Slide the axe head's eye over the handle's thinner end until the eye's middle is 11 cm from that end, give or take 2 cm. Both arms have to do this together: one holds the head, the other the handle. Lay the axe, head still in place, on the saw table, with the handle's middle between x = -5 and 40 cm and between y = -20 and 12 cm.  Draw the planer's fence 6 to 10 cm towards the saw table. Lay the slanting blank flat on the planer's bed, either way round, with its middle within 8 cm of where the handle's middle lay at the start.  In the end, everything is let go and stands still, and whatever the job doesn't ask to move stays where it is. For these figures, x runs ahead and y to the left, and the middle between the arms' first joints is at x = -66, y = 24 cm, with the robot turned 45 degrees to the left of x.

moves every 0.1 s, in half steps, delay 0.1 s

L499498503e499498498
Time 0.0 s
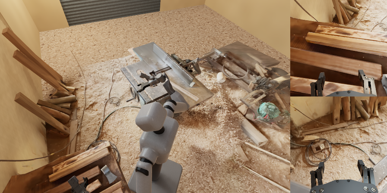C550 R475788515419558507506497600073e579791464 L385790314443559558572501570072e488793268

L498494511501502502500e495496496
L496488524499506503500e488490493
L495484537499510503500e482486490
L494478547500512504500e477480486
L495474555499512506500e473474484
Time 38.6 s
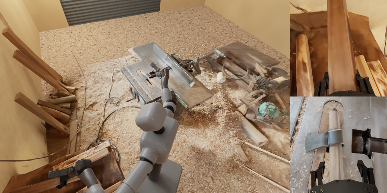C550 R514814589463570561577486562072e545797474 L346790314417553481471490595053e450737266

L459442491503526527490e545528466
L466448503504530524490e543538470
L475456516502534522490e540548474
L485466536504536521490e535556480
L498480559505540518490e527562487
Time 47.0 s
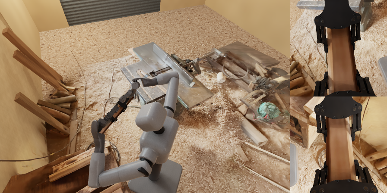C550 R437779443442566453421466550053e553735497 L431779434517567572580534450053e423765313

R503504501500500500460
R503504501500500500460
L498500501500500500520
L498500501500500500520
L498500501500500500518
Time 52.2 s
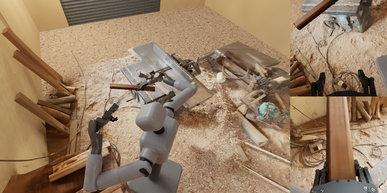C550 R479802534419558510511498599052e592751474 L433763426517567572580534450071e422752306

R746568619487568494490e565498413
R709562603492556491490e551498429
R710548564492550491490e539492432
R753540548491558494490e543486415
R718540542493550490490e532488432
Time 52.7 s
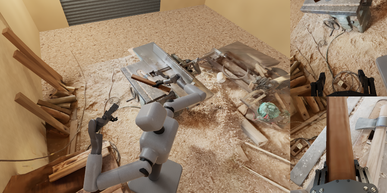C550 R535814556435563542558504581052e603750457 L433763426517567572580534450071e422752306

R700526514495544492490e524486437
R709514496497544492490e522482431
R760516489497554488490e523478418
R691504479499540491490e514480441
R602496484500522496490e507488467
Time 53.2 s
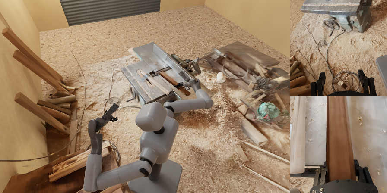C550 R586818555461569561585501553052e609747440 L433763426517567572580534450071e422752306

R540498491501508497490e501494487
R503498498
hold
hold
hold
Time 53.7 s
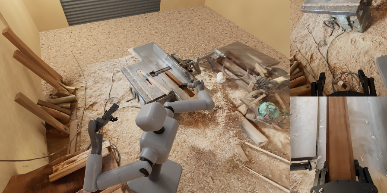C550 R591818554464569563587500550052e610747437 L433763426517567572580534450071e422752306

R499514498
R499526498
R498528501
R497528502e495552496
R497530502e494564494
R495522503
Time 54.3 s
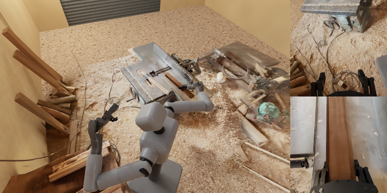C550 R592825554464570562587499550052e609752437 L433763426517567572580534450071e422752306

R495522503
R497528499e493542500
R497526499e492544498
R494514502
R497510502
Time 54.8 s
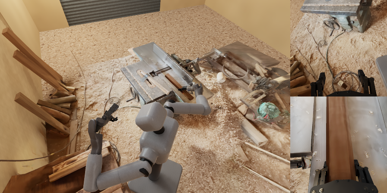C550 R592830554464569563587500550052e608761436 L433763426517567572580534450071e422752306

R497512499
R499512498e493524500
R497508499497498499521e494522499
R496502500498500501521
R498500501500500500518
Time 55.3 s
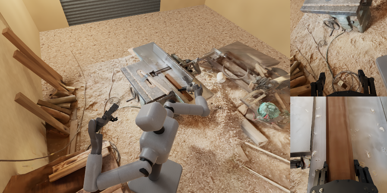C550 R591831555464568563587500550068e607765436 L433763426517567572580534450071e422752306

R499506498497500499505
R501506497
R499504498
R499504498
R499490498
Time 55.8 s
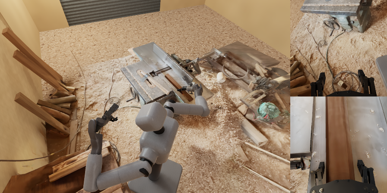C550 R591831554464569563587500550072e607764436 L433763426517567572580534450071e422752306

R499478498
R500470500
R502472499
R503470498e499506491
R502472499e498510489
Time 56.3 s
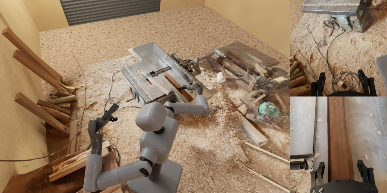C550 R591826554464570562586500550072e608763435 L433763426517567572580534450071e422752306

R501470502
R500470500
R503472498
R503470498
R503470498e498510494
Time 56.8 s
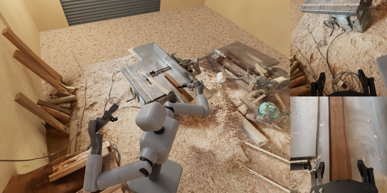C550 R591819554464569562586500550072e608763434 L433763426517567572580534450071e422752306

R502472499e497514495
R499470503
R501470502
R502470499
R500482500
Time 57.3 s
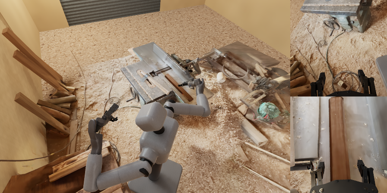C550 R591812554464569562587500550072e608763433 L433763426517567572580534450071e422752306

R500494500e496510498
Re496512498
hold
hold
hold
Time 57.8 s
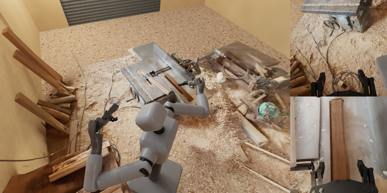C550 R591811554464569562587500550072e607763435 L433763426517567572580534450071e422752306

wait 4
R510492508501500497500e499500506
R537472531503504491500e497498525
R565444563506508484500e493494552
R583420584507512481500e488490577
R589406590506516484500e481486588
R582404583506520491500e473482591
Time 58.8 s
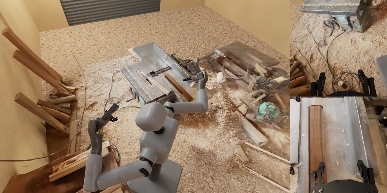C550 R609798568479572567590487542072e605762446 L433763426517567572580534450071e422752306

R564416570503520498500e470480586
R545436554499518503500e469480577
R524458541499514506500e471482562
R509476525500508507500e482490538
R500490512e492496517
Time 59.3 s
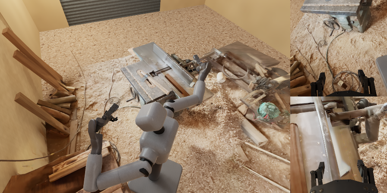C550 R620784580488572569595487529072e599758462 L433763426517567572580534450071e422752306

R498498504
R497500502
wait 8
R500512500
R500524500
R503530501
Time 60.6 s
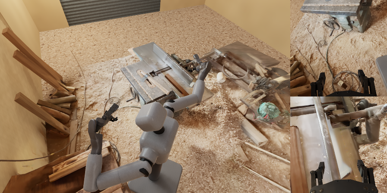C550 R619786581487571569595488530072e598759464 L433763426517567572580534450071e422752306

R506522498
R506522498
R508528497
R507534496
R505522497
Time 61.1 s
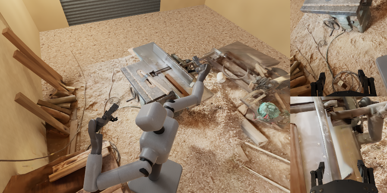C550 R620792581488571569595488530072e598761464 L433763426517567572580534450071e422752306

R506522498500498500500
R504526500
R503532498
R503522498
R506524498
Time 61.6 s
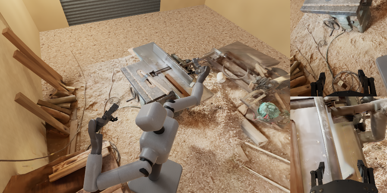C550 R620797581487571569594488531072e597764463 L433763426517567572580534450071e422752306

R506528498
R505534497
R507524496
R505524497
R506528498
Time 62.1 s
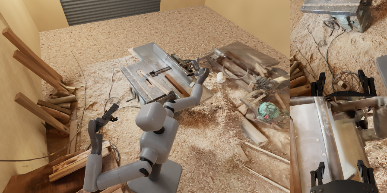C550 R620802581487571569594488531072e596766463 L433763426517567572580534450071e422752306

R507526496
R507520496
R505518497
R505518497
R505518497
